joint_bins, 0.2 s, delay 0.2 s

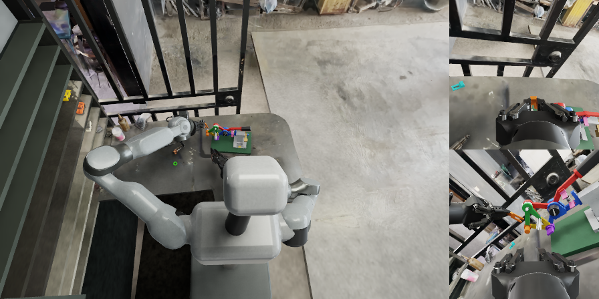R joints -20 60 -45 130 81 20 73, 460 86 140, 86 39 -34, 8 -74 -66, 26. L joints -69 -45 106 -106 -150 14 -30, 599 139 194, 64 -28 -72, -10 -95 29, 13. Camera -184 39 1283, 49 -1 -87, -2 -100 0

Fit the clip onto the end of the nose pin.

128 128 128 128 128 128 128 77 135 132 121 127 133 128 124 0
